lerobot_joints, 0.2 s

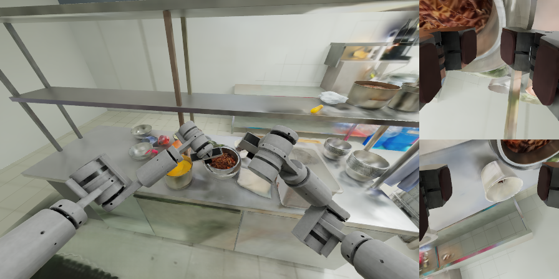R joints 150 -99 38 99 7 -119 88, 656 -209 244, 68 -5 -73, 44 82 36, 101. L joints 10 102 145 54 -22 -85 -65, 762 22 123, 70 0 -71, -14 98 -15, 37. Torso joints 351. Base. Camera 54 -1 769, 82 1 -58, 0 -100 -1
{"right_j1.pos": 150.2, "right_j2.pos": -98.9, "right_j3.pos": 38.2, "right_j4.pos": 99.3, "right_j5.pos": 7.1, "right_j6.pos": -119.3, "right_j7.pos": 87.7, "right_grip.pos": 100, "left_j1.pos": 9.9, "left_j2.pos": 102.2, "left_j3.pos": 145.3, "left_j4.pos": 54.2, "left_j5.pos": -22.2, "left_j6.pos": -85.4, "left_j7.pos": -64.7, "left_grip.pos": 36, "t1.pos": 351.4, "forward.pos": 0.0, "left.pos": 0.0, "turn_left.pos": 0.0}

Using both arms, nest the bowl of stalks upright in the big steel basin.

{"right_j1.pos": 150.1, "right_j2.pos": -99.0, "right_j3.pos": 38.3, "right_j4.pos": 99.3, "right_j5.pos": 7.0, "right_j6.pos": -119.3, "right_j7.pos": 87.5, "right_grip.pos": 100, "left_j1.pos": 9.9, "left_j2.pos": 101.6, "left_j3.pos": 144.8, "left_j4.pos": 56.7, "left_j5.pos": -22.3, "left_j6.pos": -87.4, "left_j7.pos": -65.0, "left_grip.pos": 33, "t1.pos": 351.4, "forward.pos": 0.2, "left.pos": -0.2, "turn_left.pos": 0.0}
